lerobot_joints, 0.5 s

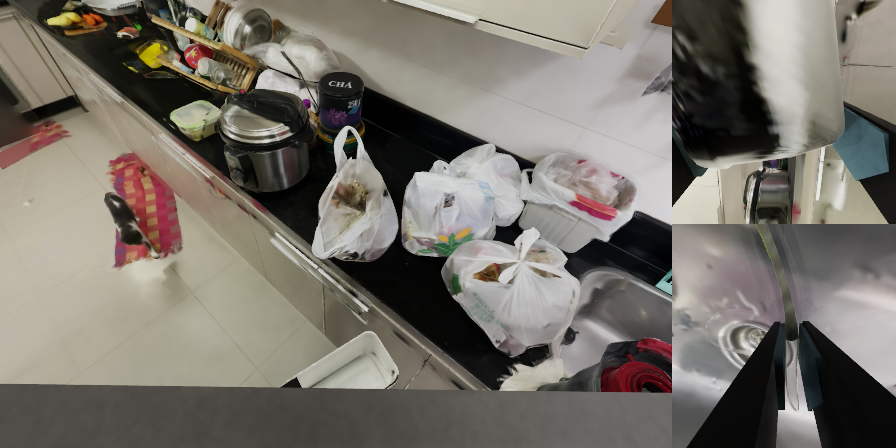R joints 114 -50 22 26 83 -24 6, 274 -754 35, 17 -18 -97, 39 91 -10, 9. L joints -48 -97 116 -85 63 -44 64, 204 63 279, 54 -84 0, 0 0 -100, 73. Torso joints 119. Base. Camera 70 -1 928, 64 -1 -77, 1 -100 1
{"right_j1.pos": 114.5, "right_j2.pos": -49.5, "right_j3.pos": 22.1, "right_j4.pos": 26.2, "right_j5.pos": 82.9, "right_j6.pos": -24.2, "right_j7.pos": 6.0, "right_grip.pos": 11, "left_j1.pos": -48.5, "left_j2.pos": -97.2, "left_j3.pos": 115.7, "left_j4.pos": -84.8, "left_j5.pos": 62.8, "left_j6.pos": -44.0, "left_j7.pos": 63.9, "left_grip.pos": 89, "t1.pos": 119.2, "forward.pos": 0.0, "left.pos": 0.0, "turn_left.pos": 0.0}

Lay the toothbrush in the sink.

{"right_j1.pos": 114.5, "right_j2.pos": -49.5, "right_j3.pos": 22.2, "right_j4.pos": 26.3, "right_j5.pos": 82.9, "right_j6.pos": -24.2, "right_j7.pos": 5.6, "right_grip.pos": 48, "left_j1.pos": -48.5, "left_j2.pos": -97.2, "left_j3.pos": 115.7, "left_j4.pos": -84.8, "left_j5.pos": 62.8, "left_j6.pos": -44.0, "left_j7.pos": 63.9, "left_grip.pos": 75, "t1.pos": 119.2, "forward.pos": 0.0, "left.pos": 0.0, "turn_left.pos": 0.0}
